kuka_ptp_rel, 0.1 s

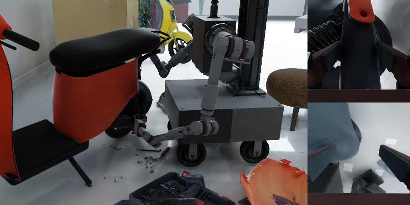R joints 132 -75 -84 -106 13 150 -3, 390 -398 382, -1 -1 -100, -1 -100 1, 78. L joints -100 -82 150 -61 38 -34 58, 450 -94 186, 20 -97 -13, 18 16 -97, 61. Camera 524 1833 1016, -10 -93 -34, -99 11 0

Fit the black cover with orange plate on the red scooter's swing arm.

L: PTP_REL {A1 -0.03, A2 -0.02, A3 -0.09, A4 0.15, A5 -0.05, A6 -0.16, A7 0.10}
L: GRIP(20.7)
